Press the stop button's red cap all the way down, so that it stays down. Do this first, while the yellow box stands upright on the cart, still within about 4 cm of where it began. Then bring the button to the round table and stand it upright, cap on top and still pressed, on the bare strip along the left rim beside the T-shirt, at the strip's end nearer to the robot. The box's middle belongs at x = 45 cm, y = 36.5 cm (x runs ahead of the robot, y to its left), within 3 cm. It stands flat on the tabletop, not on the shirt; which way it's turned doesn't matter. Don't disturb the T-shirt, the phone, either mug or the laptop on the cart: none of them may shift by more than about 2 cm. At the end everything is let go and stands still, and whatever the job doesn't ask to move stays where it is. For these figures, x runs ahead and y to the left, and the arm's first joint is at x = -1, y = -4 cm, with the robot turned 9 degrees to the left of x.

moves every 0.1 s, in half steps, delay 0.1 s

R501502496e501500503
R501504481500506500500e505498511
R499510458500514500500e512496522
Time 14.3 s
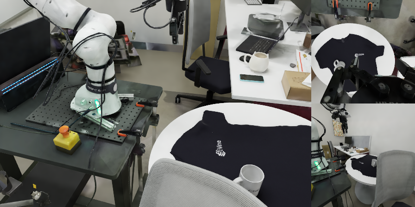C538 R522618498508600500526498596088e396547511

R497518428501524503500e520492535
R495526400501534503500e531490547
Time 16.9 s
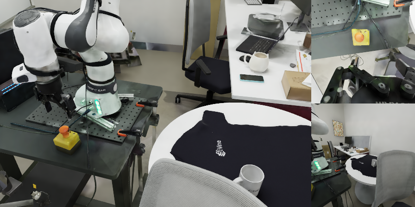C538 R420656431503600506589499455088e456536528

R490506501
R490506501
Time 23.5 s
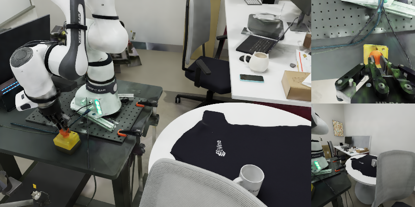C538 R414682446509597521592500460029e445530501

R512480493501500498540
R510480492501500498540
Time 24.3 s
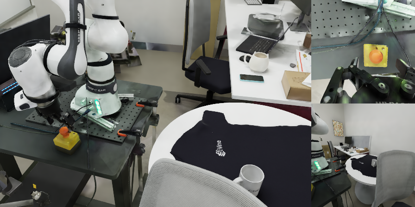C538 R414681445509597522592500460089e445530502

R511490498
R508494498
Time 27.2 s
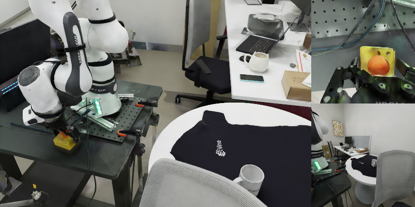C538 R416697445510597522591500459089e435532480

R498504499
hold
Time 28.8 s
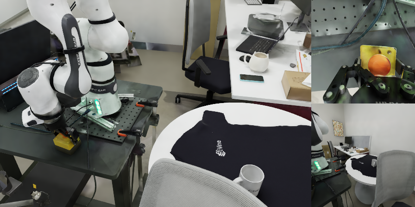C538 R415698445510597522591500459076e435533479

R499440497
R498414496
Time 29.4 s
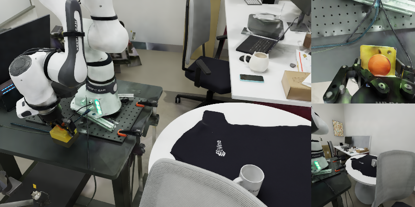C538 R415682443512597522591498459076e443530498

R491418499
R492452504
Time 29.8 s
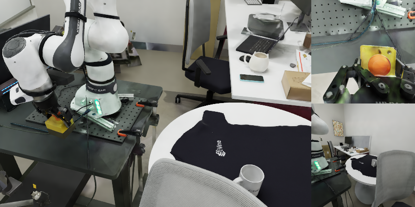C538 R415672441511597520591498459076e448530509

R492496512505500503490
R492496512505500503490
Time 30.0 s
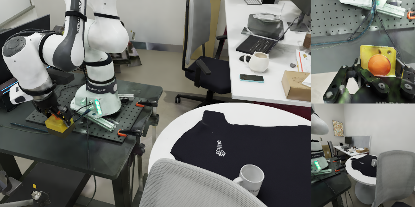C538 R415672441511597520591498459076e448531510

R492496509
R491496506
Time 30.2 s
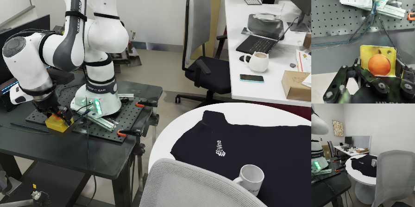C538 R415672442511597521592498460076e448531510

R493494503
R494494501
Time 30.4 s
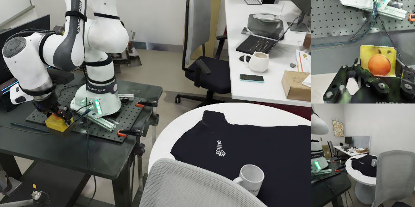C538 R414672443510597522592499460076e448531510

R497496498
R498498499
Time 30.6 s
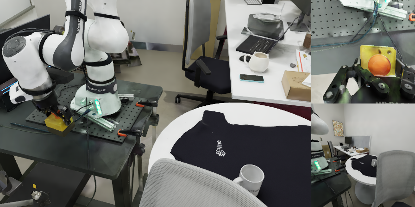C538 R414672443510597522591500459076e449531510

R499500497
hold
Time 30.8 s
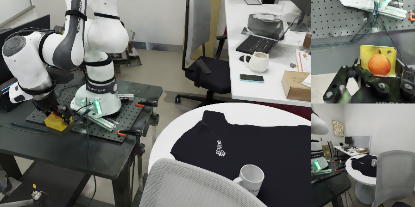C538 R414672443510597522591500459076e449531510

hold
R509492487
R514486476
R542478458500492500490
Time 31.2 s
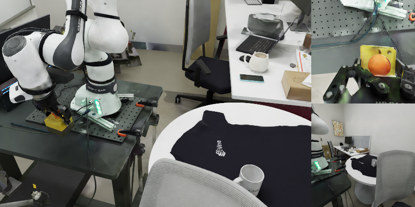C538 R414671442509597522591501459076e449531510

R571472444499486497490
R620472436499478497490
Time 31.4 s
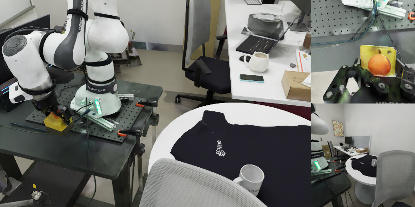C538 R416669439508597523593502462076e449531510

R653474434499472497490
R680480447499464497490
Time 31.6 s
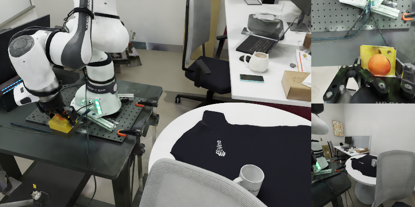C538 R426667434506597524595502469076e450531510

R693486460499458494490
R698490488499452494490
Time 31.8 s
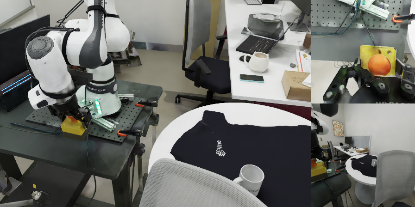C538 R440666430503597524598502480076e450531511

R696494509501448496490
R690496536501442496490
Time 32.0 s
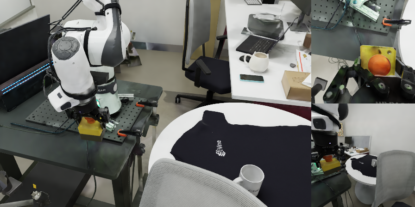C538 R454665430499597524600502494076e450531512

R687498555501438496490
R678498576502436494490
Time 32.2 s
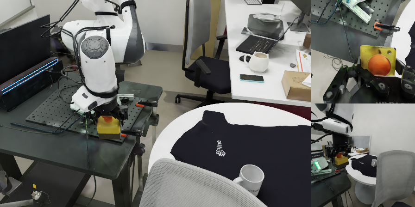C538 R468665433495597524599503510076e450531513

R671498590502434494490
R663498602502430494490
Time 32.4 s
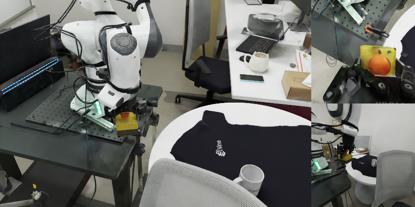C538 R481665439491597523596503526076e450531515

R657498610502428494490
R652500618503428492490
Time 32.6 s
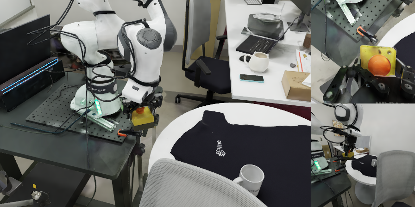C538 R493665447486597521590503544076e449532516

R648502623504428493490
R648506628506430494490
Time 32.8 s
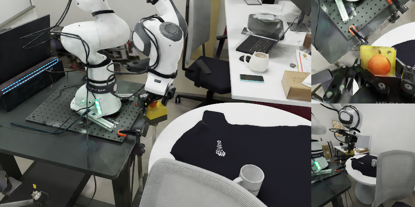C538 R503665456483597517580504560076e448532518

R648512631508432496490
R650520632511436495490
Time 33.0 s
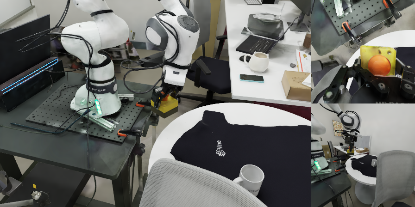C538 R513665465480597512568505573076e448532517

R652526633511440495490
R653534631511446495490
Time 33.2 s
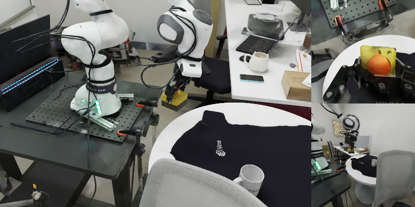C538 R523665475478597509555505584076e451532515

R654538630509450497490
R657544632511458498490
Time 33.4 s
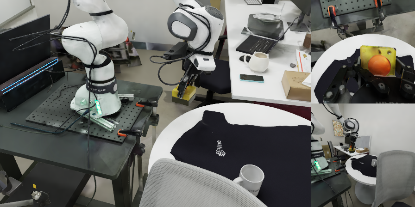C538 R533666484477597505542506591076e456531510

R661548637514464497490
R666552640516474498490
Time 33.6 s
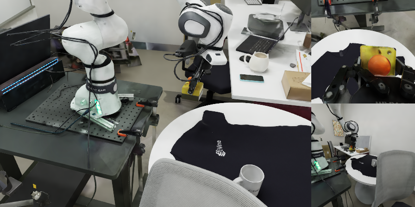C538 R543668493476597500531508595076e463532501

R667558643517482499490
R666564645519492501490
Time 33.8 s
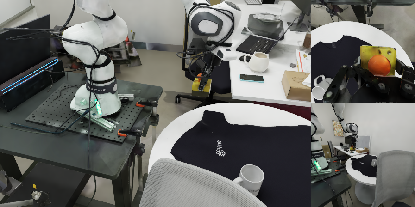C538 R554670502478598499524507597076e472535492

R659572643517498504490
R654582637514502507490
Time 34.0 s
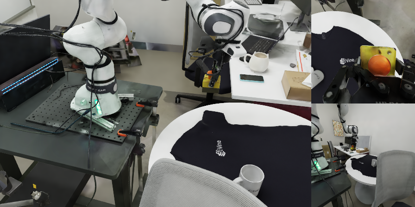C538 R566672512480598501522504597076e483541484

R652590633512502508490
R642614622509502508490
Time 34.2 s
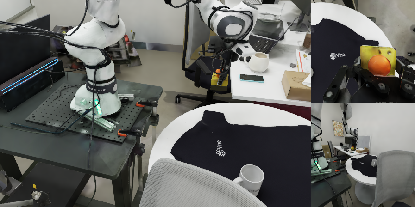C538 R576676521480598503523502597076e494549482

R633636611506502509490
R598668580504502508490
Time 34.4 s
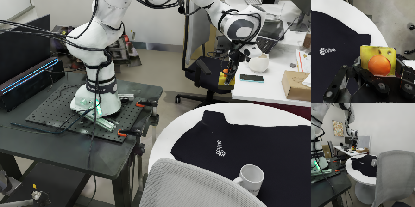C538 R586682529479598504523501597076e504558482

R569694556503502507490
R538690533503500507490
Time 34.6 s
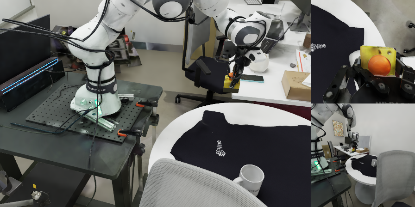C538 R592694533478597504524501597076e512568484

R526676522
R520638521
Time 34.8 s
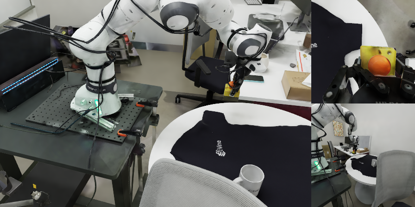C538 R593707533475597505524502597076e517577485

R517606521
R514572522
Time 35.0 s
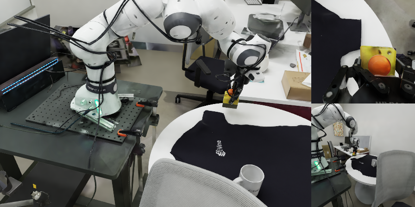C538 R593715533475597505525501597076e520583485

R512552522
R509542523
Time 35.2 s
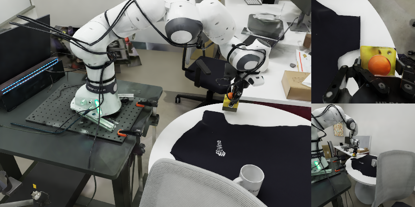C538 R594718533475597506525501597076e521586486

R506540521
R504542519
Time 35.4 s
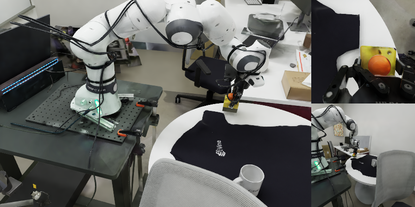C538 R595718533475597506525501597076e521587486

R502544518
R501540520
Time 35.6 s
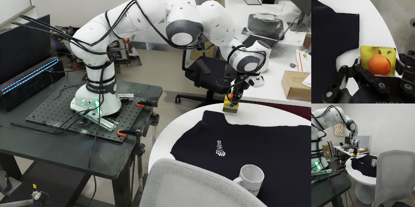C538 R595719533475597506525501597076e522588486

R501536520
R501530520
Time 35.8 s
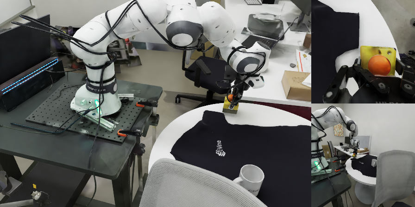C538 R595720533475597506525501597076e522588486

R502528518
R502526518
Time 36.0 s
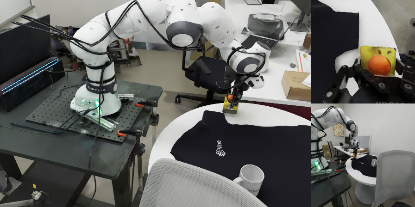C538 R595721533475597506525501597076e522589487

R501524517
R498518513
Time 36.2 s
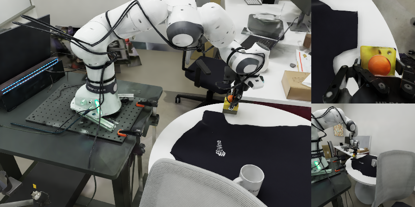C538 R595723535476597505524501597076e522589488

R500508507
R500502500
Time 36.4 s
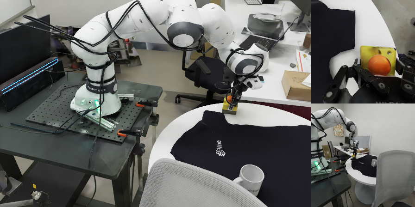C538 R595724536476597505523501597076e523590489

hold
hold
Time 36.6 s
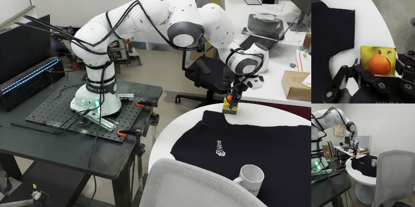C538 R595724536476597505523501597076e523590489

hold
hold
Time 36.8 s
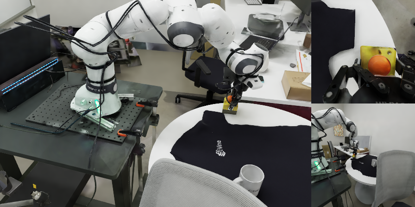C538 R595724536476597505523501597076e523590489

hold
hold
hold
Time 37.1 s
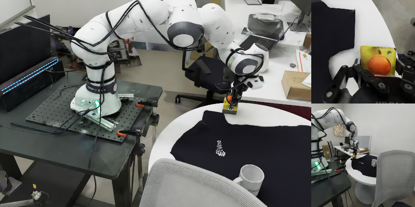C538 R595724536476597505523500597076e523590489

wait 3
R498504499
R498506499
R498506499
R498506499
R498506499
R498506499
R498506499
R498506499
R498506499
R498506499
R498506499
R498506499
R498506499
R498506499
R498506499
R498504499500500500514
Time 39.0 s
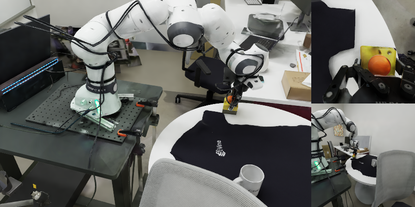C538 R595724536476597506523500597076e523590489

R498500499500500500513
R498500499500500500513
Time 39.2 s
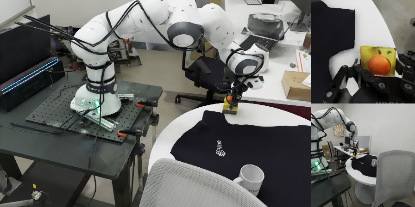C538 R595724535476597506523500597082e523591488

R499494502500500500507
R506472506
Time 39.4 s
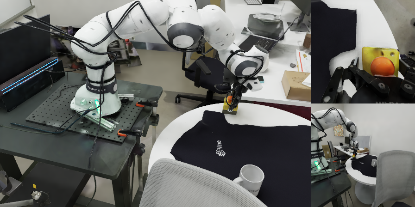C538 R594726535475597506524500597089e523591488

R512452508
R516418506
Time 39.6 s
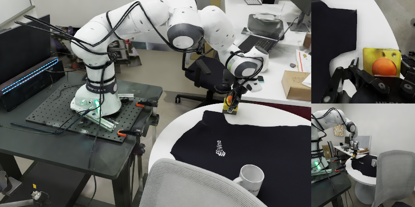C538 R594726534475597506524500597089e523591488

R517388507
R514358504
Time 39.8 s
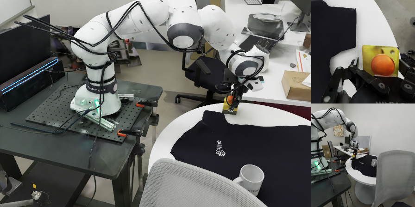C538 R596722535477597507525499597089e522589488

R510342499
R503354499
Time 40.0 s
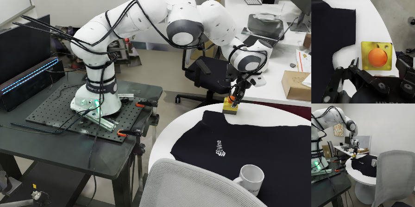C538 R599714535477597507525499597089e521585488

R496372499
R487412501
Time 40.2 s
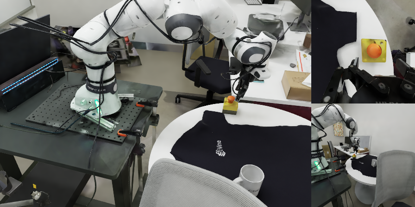C538 R601705534477597507525499597089e520581487

R482442502
R478464504
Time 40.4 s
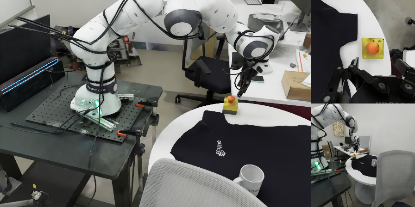C538 R601701534477597507525499597089e519579488

R478472504
R478472504
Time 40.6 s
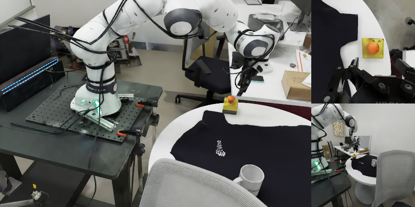C538 R601701534477597507525499597089e519579488

R481470504
R483470503
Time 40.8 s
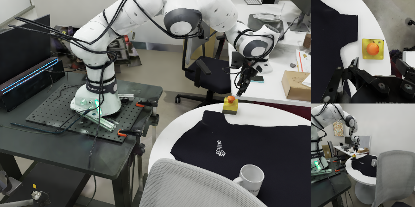C538 R600701535476597507524499597089e519579488

R487474501
R491482499
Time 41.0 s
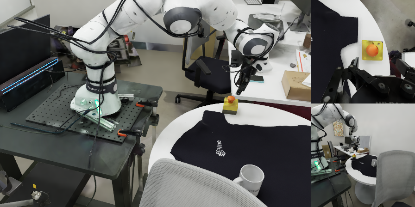C538 R599698535476597506523500597089e518577488

R494494498
hold
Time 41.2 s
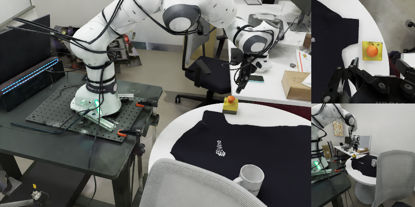C538 R598697535476597505523500597089e517576488

R500506500
R504506501
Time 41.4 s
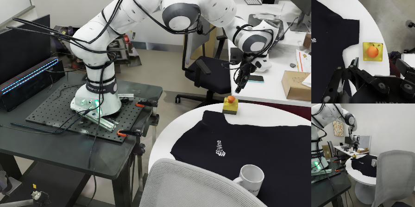C538 R598697534476597505523501597089e517575488

R506506502
R508504503
